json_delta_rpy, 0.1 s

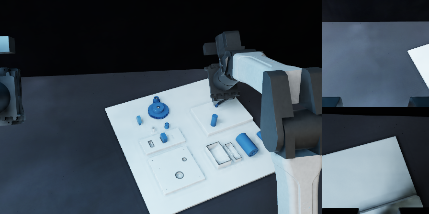R 528 -235 36, 55 2 -83, 3 -100 0, 9. L 340 244 227, 74 -3 -67, -3 -100 1, 23. Camera -119 3 709, 69 -8 -72, -10 -99 1

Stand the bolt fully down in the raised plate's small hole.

{"right": {"position": {"x": -0.7, "y": 0.0, "z": -2.5}, "rotation": {"roll": 0.1, "pitch": -1.1, "yaw": 0.0}, "grip": 0.00}}
